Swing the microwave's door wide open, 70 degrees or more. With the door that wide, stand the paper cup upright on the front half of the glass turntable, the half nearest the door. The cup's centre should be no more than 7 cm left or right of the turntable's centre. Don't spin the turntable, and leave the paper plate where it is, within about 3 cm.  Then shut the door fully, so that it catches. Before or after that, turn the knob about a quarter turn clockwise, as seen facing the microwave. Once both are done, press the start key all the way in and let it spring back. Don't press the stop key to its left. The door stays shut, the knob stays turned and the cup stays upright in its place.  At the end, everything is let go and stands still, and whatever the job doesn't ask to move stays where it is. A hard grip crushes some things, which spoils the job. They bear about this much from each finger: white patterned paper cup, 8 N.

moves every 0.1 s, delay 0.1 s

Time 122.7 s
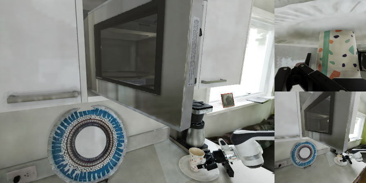C512 R589649456411542516482499402088e704570358

hold
hold
hold
R501499498
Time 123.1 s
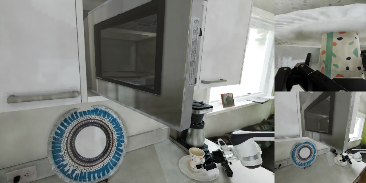C512 R589649457411542516482499402088e704571359

R501499498
R501499498
R501499498
R501499498
R501499498
R501499498
R501499498
R501499498
R501499498
R501499498
R501499498
R501499498
R501499498
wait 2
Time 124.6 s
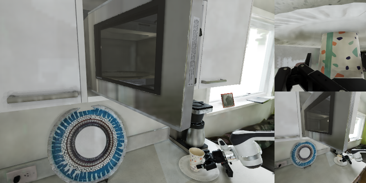C512 R589649457411542516482500402088e704571359

hold
hold
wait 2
R499499500500500500486
R499499500500500500486
